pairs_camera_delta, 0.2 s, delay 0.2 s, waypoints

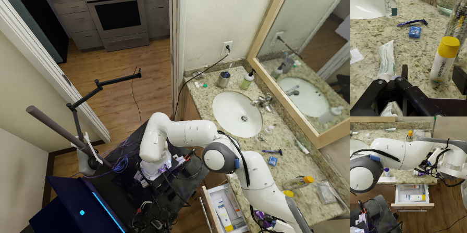R 497 425 775, 37 -48 79, 92 32 -24, 65. Camera 996, 0 -53 -85

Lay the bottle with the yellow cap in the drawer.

position x=+27 y=+13 z=+10 rotation rx=+0.7 ry=-1.7 rz=+1.0 grip=+1
